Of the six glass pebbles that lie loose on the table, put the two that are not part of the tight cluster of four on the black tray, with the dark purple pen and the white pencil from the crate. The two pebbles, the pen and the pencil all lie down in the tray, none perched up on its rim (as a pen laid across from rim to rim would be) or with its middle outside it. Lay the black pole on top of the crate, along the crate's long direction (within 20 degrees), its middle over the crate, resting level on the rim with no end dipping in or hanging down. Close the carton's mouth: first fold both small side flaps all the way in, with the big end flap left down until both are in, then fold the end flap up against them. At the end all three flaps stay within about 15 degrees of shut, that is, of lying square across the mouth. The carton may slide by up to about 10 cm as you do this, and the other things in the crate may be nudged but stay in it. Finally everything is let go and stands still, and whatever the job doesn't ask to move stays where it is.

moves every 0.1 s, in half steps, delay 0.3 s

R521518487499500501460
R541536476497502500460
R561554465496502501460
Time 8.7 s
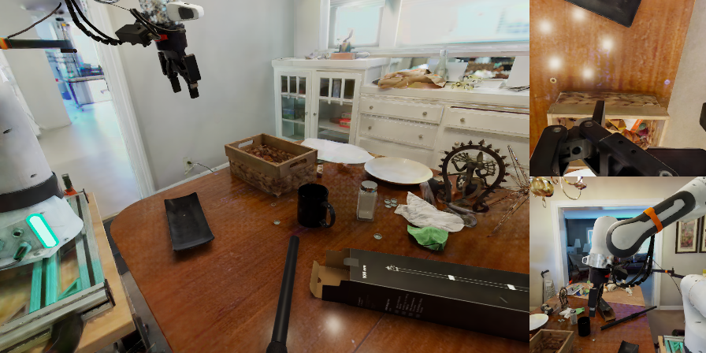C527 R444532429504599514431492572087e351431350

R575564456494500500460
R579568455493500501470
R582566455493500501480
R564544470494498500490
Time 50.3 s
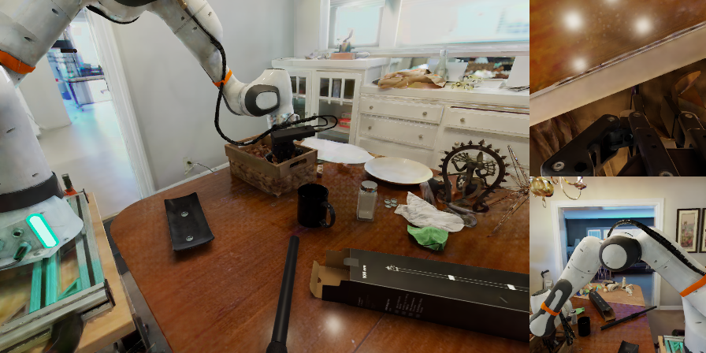C527 R512608451507599490404504473023e425471414

R527518516506500494500
R525518514506500494500
R524518513504500496500
R520518511
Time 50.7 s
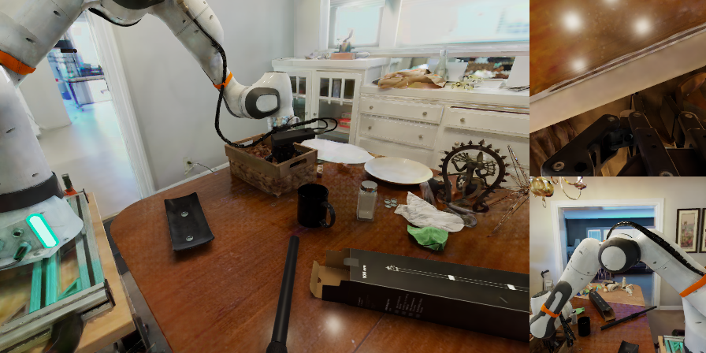C527 R512609451507599490404504473023e426472414

R514514509
R507514507
R504506504
R500500500
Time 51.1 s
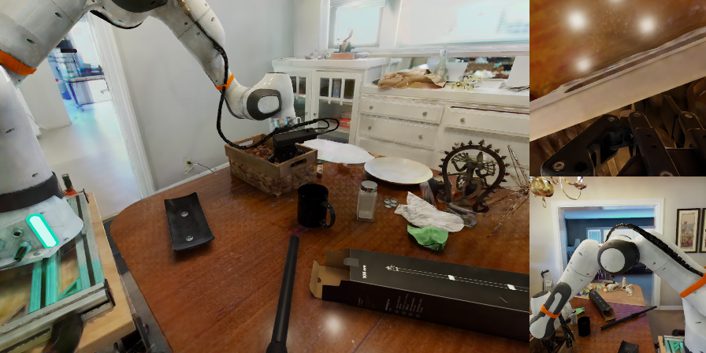C527 R515611452509599491404506473023e427474414

hold
hold
hold
R499500499500500500477
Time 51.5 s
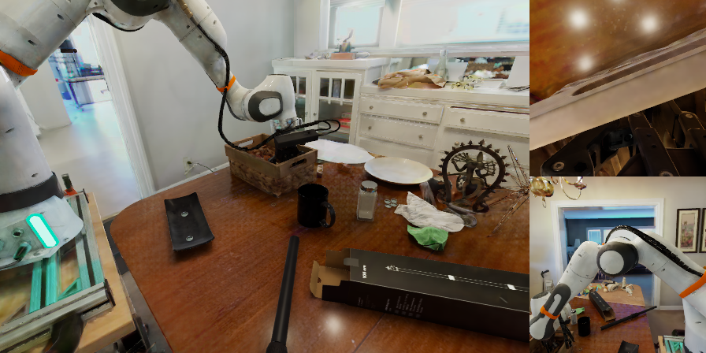C527 R515611452509599491404506473024e427475414

R499502499500500500477
R496500499500500500480
R496500499500500500490
R494494497500500500493
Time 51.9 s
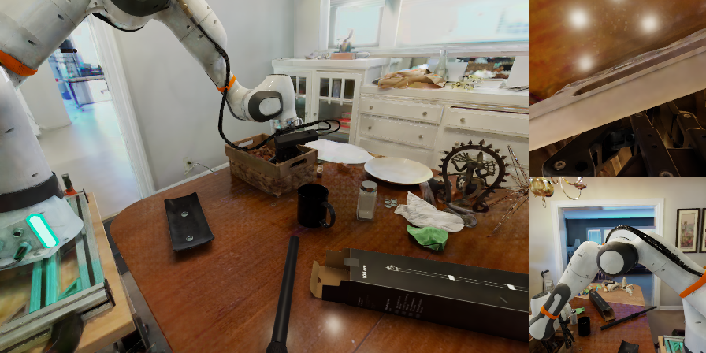C527 R516611452509599492404506473011e427475414

R494494497500500500493
R494494497500500500493
R494494497
R494494497
R494494497
R494494497
R494494497
R494494497
R494494497
R494494497
R493494499
R496494499
R497494500
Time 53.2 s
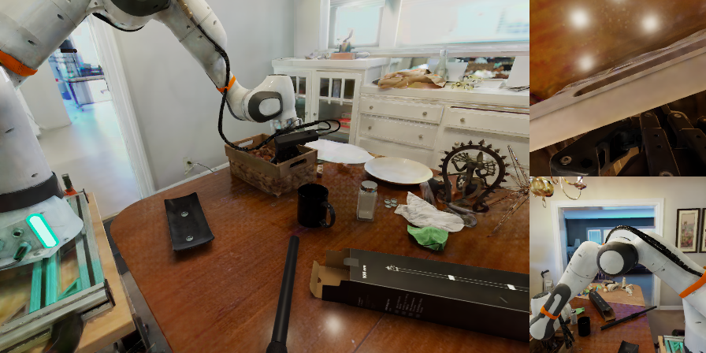C527 R515611452509599492404507473008e427475414

R499496501
hold
hold
hold
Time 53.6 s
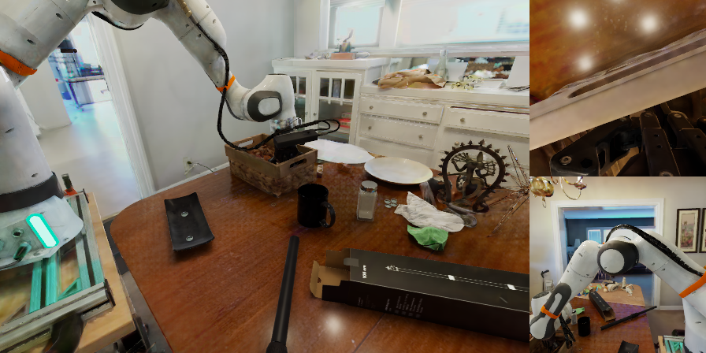C527 R515610452509599492404507473008e427474414

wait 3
R500452500
R499404501
R496360501
R490332496
R472326480496500504493
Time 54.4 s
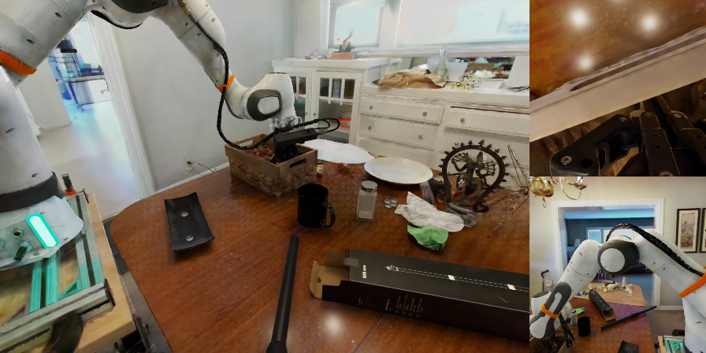C527 R515607453510599493404508473008e425471413

R458332466493498504493
R438376446493498504493
R425416433493498504493
R415448424493498504493
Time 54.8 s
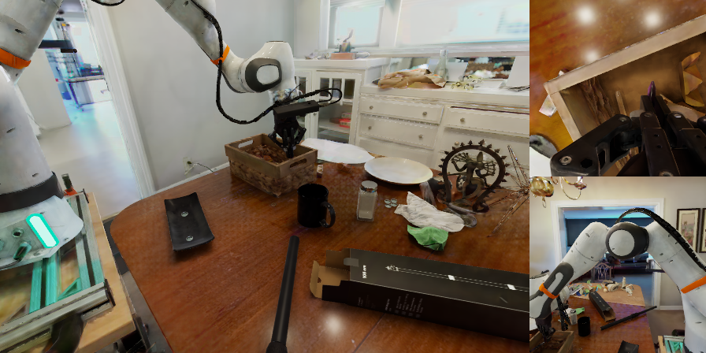C527 R515583454510599494404508473008e419459408

R431474436493498504493
R432490438494496503493
R435500438
R432506432
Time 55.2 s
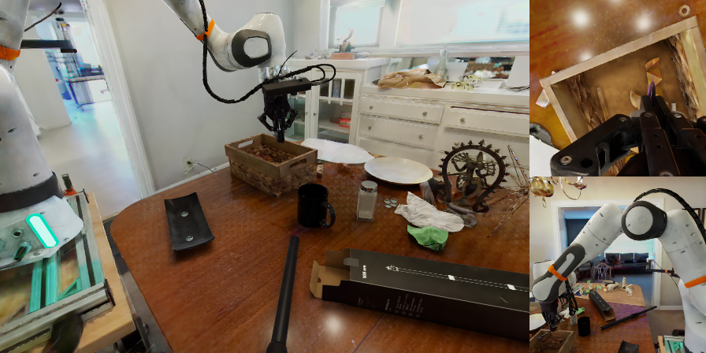C527 R505572447508599492404505472007e411447402

R446504443499496499493
R445504442
R443504441499496499493
R436506433
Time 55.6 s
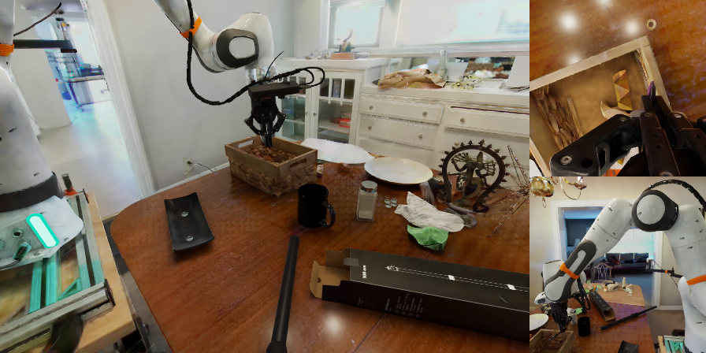C527 R495573438506599491404503471007e406442397

R449504446497496497493
R446504446
R445504445500496497493
R438506438500496497493
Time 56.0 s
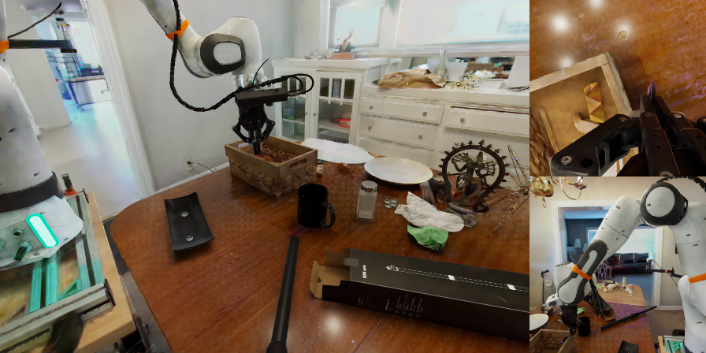C527 R486576430505599491405502469007e402438392

R451502448
R449502446500496497493
R446502446
R441504441500496497493
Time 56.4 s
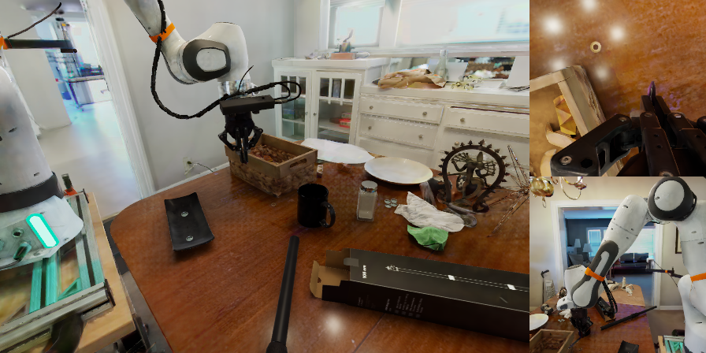C527 R477579422505599490405501468007e398435388

R453502450
R452502449500498497493
R451502448
R446504441500498497493
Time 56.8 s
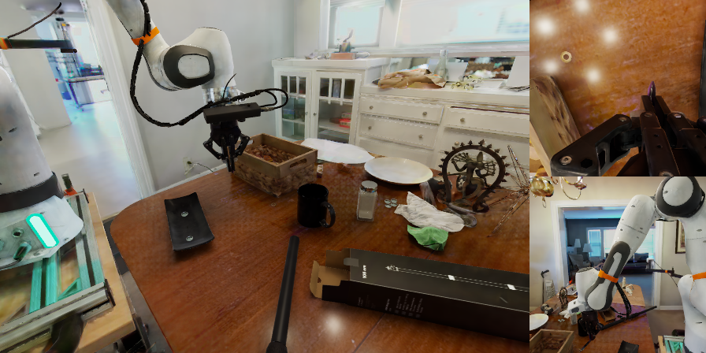C527 R467581414504599490406500465007e394433383

R458502452
R459508450
R458516449501502496493
R453524442
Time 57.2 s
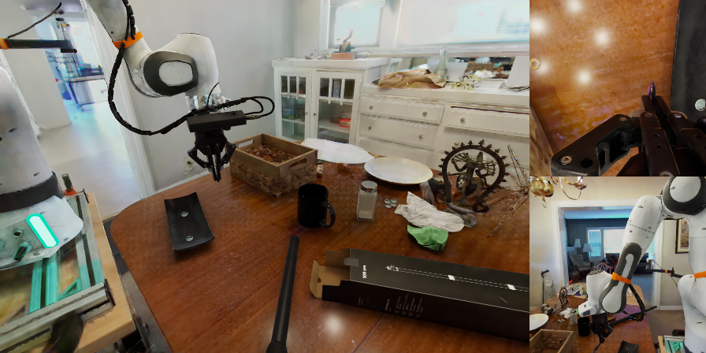C527 R458584407503599490408499462007e391431379

R465518453
R472532458501504499493
R479544462
R482556459
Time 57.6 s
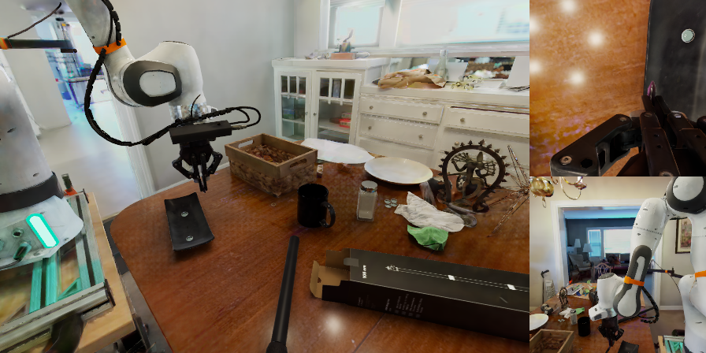C527 R450588399503599490408499460007e390430376

R490556462
R500560469
R511558477
R518556482
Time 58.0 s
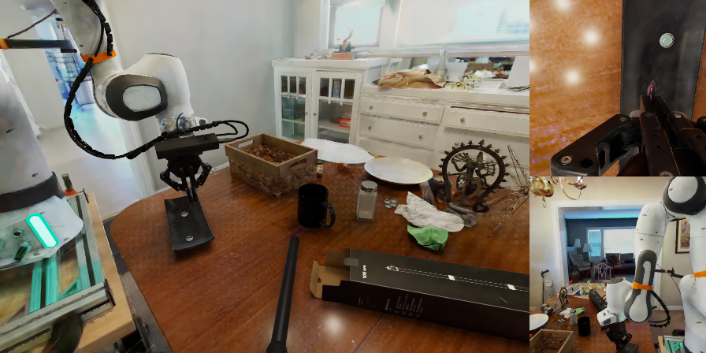C527 R443594394503600492408499461007e393431378

R520552486
R523546489
R524540493
R527536496
